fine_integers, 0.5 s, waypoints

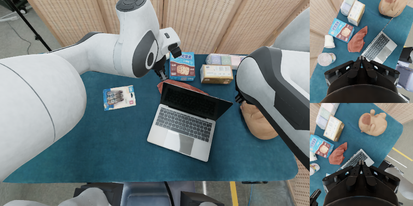R 436 -269 307, -5 0 -100, -82 -57 4, 1. L 518 9 267, 6 -25 -97, -87 -48 7, 1. Camera 173 3 832, 37 3 -93, 11 -99 1
43577,-26927,30676,27691,-14447,-660,136,51780,945,26675,25418,-14877,2578,138

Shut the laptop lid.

44854,-26874,30553,28106,-13616,-761,2,53255,-1568,25903,25710,-13947,2855,40
